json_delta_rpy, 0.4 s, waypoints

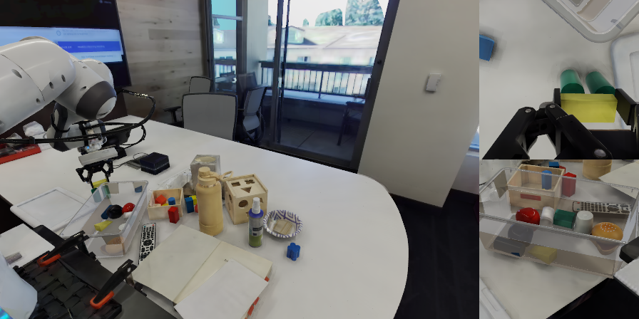R 492 470 86, 0 0 -100, -96 29 0, 61. Camera -10 -539 653, 78 45 -44, 49 -87 -1

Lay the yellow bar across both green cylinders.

{"arm": {"position": {"x": -3.0, "y": -1.0, "z": 0.2}, "rotation": {"roll": 0.4, "pitch": 0.3, "yaw": 0.1}, "grip": 0.23}}
